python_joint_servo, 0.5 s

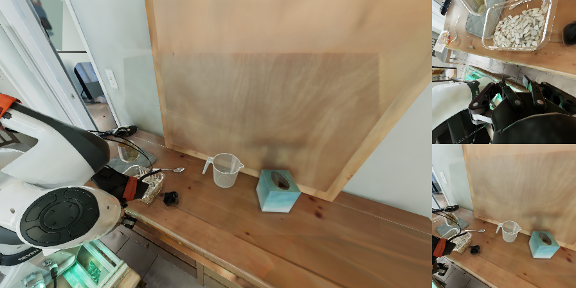R joints -55 -27 -18 -165 14 114 87, 151 -185 62, 22 50 -84, 33 -85 -42, 52. Camera 77 -567 536, 75 34 -57, 45 -89 5
arm.servo_j([-0.954, -0.472, -0.321, -2.872, 0.251, 1.985, 1.517])
arm.gripper.move(0.052)

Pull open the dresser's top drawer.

arm.servo_j([-0.955, -0.231, -0.442, -2.968, 0.428, 2.116, 1.424])
arm.gripper.move(0.051)
